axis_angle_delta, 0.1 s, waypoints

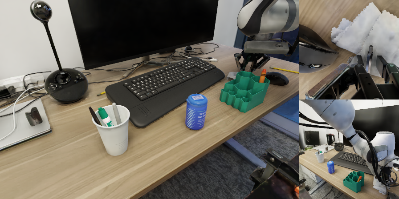R 694 -262 23, 13 -11 -99, 66 75 0, 28. Camera 252 455 368, 75 -39 -54, -48 -87 -4

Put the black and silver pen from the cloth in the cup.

position: 0.0 0.0 0.0; rotation: -0.40 0.77 -0.50 0.4; gripper: 0.0
